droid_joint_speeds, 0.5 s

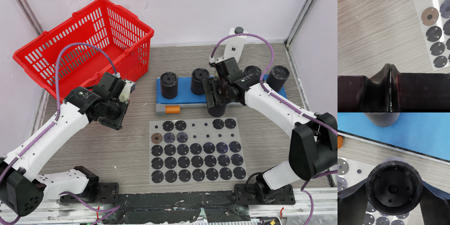R joints 27 85 61 -32 6 7, 323 -157 131, 55 16 -82, 30 -95 2, 72. L joints -31 65 60 -61 -5 -10, 196 196 169, 38 -14 -91, -35 -94 0, 0. Camera -201 4 945, 50 3 -87, 1 -100 -2

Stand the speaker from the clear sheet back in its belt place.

[-0.30, 0.57, 0.49, 0.19, 0.04, 0.09, 0.30, 0.00, 0.00, 0.00, 0.00, 0.00, 0.00, 1.00]
